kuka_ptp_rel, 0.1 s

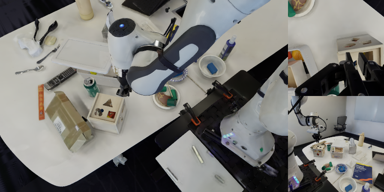R joints 16 7 18 -142 -3 149 8, 392 273 272, -1 1 -100, -46 89 2, 17. Camera 60 470 978, 35 -30 -89, -63 -78 1

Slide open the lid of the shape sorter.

PTP_REL {A1 0.99, A2 2.42, A3 -0.24, A4 1.64, A5 -1.71, A6 0.60, A7 0.64}
GRIP(10.3)
